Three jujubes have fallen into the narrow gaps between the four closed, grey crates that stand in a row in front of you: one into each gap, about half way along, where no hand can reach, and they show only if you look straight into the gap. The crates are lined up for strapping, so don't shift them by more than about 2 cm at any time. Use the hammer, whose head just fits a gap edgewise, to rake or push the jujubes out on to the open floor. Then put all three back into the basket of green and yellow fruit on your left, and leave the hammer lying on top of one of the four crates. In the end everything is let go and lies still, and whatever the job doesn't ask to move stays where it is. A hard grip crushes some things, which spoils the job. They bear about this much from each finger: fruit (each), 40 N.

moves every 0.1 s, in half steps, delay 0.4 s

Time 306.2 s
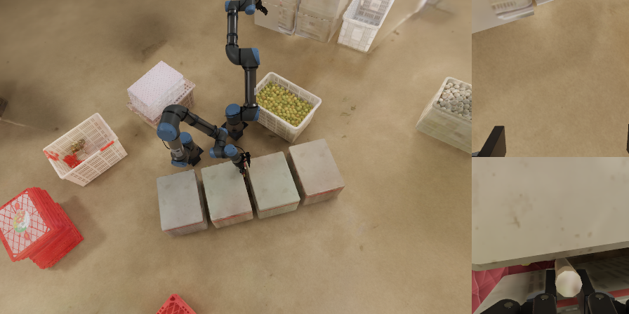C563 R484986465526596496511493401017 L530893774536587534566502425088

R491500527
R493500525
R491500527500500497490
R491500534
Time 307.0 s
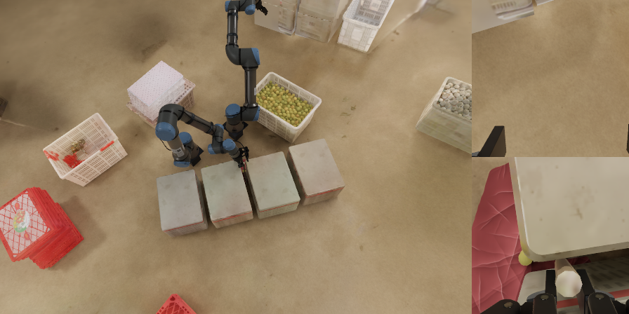C563 R481986476527596496511493401017 L530893774536587534566502425088

R495500522
R492500522
R494500523
R491500534501500498490
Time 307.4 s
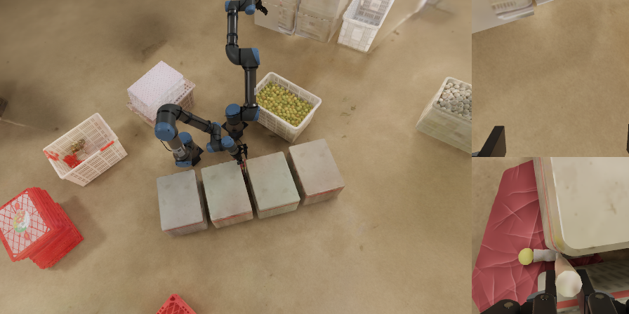C563 R480986482528596497511494401017 L530893774536587534566502425088

R489502532
R491500534501500496490
R491500534
R492500532
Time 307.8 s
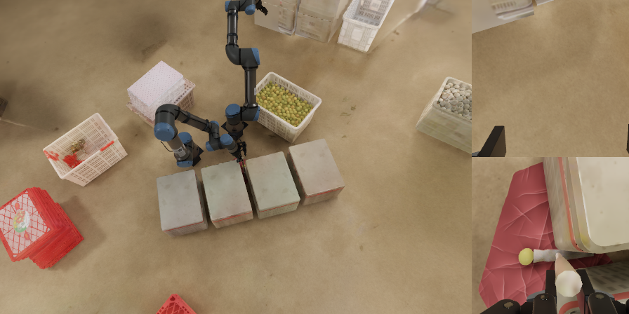C563 R479986487529596497511493401017 L530893774536587534566502425088

R495500532
R498500532
R499500533500500503490
R499500530
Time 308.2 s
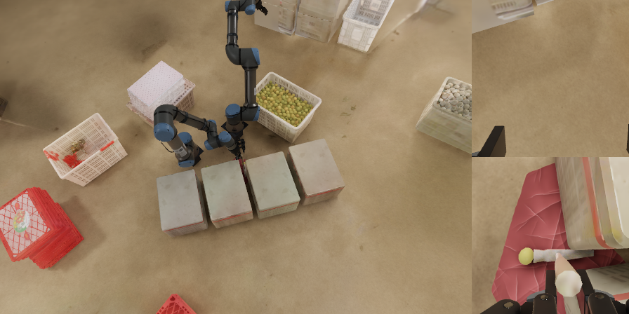C563 R478986492531595497511494401017 L530893774536587534566502425088

R500500528
R501500524499500502490
R500500523
R499500520
